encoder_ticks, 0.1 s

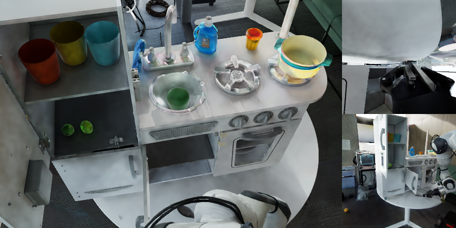R joints -12 44 -36 -130 108 102 -160, 460 -257 67, 76 40 -52, -46 89 2, 13. Camera 151 -1 1200, 54 -25 -81, -44 -90 -1
1907,2549,1640,574,3272,3212,231,13

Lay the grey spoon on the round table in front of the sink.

1891,2605,1652,628,3298,3214,226,0
